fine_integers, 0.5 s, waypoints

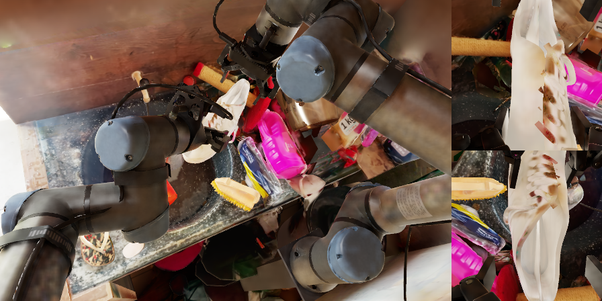R 440 -183 307, 3 15 -99, 81 58 11, 88. L 397 -108 247, 29 -72 -63, -87 -47 14, 62. Camera 101 120 794, 36 -36 -86, -42 -89 20
43977,-18278,30714,-14055,-27500,-2263,8760,39747,-10824,24688,21238,-11682,8962,6172

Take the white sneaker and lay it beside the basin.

43994,-18461,33592,-14040,-27512,-2291,8760,39816,-10730,24656,21305,-11640,8942,2171
